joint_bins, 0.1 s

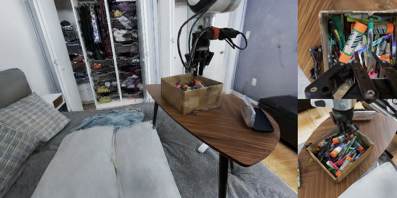R joints 0 6 6 -104 0 111 4, 599 61 150, 0 1 -100, -5 100 1, 25. Camera 47 463 315, 88 -26 -40, -31 -95 -4

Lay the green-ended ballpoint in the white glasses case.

128 130 128 131 127 127 127 69
